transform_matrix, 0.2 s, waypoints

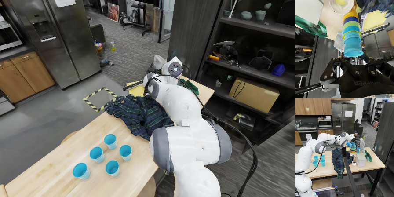R 526 -679 324, 51 -60 -62, 78 62 4, 73. Camera 142 37 904, 40 -56 -73, -80 -59 1
matrix: -0.363 0.783 0.505 0.526 0.504 0.621 -0.601 -0.679 -0.784 0.036 -0.620 0.324; gripper: 0.073

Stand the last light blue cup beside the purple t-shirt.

matrix: -0.371 0.780 0.503 0.523 0.497 0.625 -0.602 -0.675 -0.784 0.027 -0.620 0.383; gripper: 0.060
